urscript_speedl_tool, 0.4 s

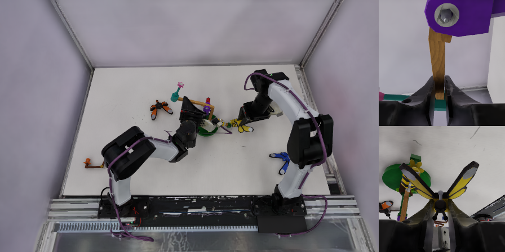R 193 840 472, -17 98 -5, 23 -1 -97, 18. L -35 781 544, 15 2 99, -18 98 1, 12. Camera 968, -3 88 48, 100 3 0

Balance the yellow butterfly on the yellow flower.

speedl(in_tool([-0.025, -0.040, 0.032, 0.00, -0.01, 0.00]), a=5) # right
rq_move(255) # right
speedl(in_tool([0.000, 0.000, 0.000, 0.00, 0.00, 0.00]), a=5) # left
rq_move(255) # left
